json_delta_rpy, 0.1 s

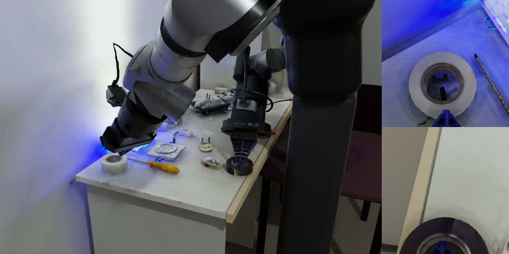R 105 135 20, -11 76 -63, 99 15 0, 0. L 366 253 54, 60 -38 -70, -53 -85 0, 0. Camera -98 907 444, 37 -85 -38, -92 -40 0

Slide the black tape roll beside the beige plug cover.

{"right": {"position": {"x": 3.5, "y": 10.6, "z": -0.6}}, "left": {"position": {"x": -0.5, "y": -0.5, "z": 0.3}}}
